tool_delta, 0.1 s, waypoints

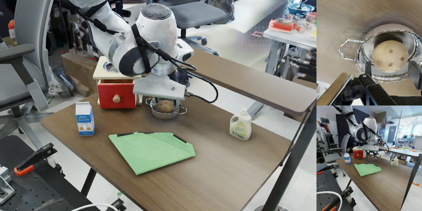R 28 526 794, 9 93 34, -98 2 22, 55. Camera 568, 0 57 82, 100 0 0

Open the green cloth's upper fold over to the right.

R527524454501505510501
